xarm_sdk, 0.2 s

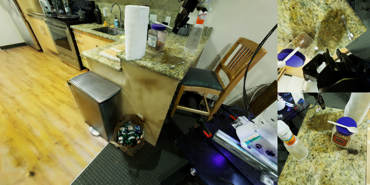R 613 70 177, 15 30 -94, -91 42 -1, 33. Camera 33 632 319, 66 -38 -65, -46 -89 6
arm.set_servo_cartesian([613.4, 70.2, 177.0, -179.3, 19.6, -114.7])
arm.set_gripper_position(317)

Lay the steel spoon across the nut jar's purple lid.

arm.set_servo_cartesian([576.7, 72.1, 154.3, -178.5, 18.2, -104.5])
arm.set_gripper_position(310)
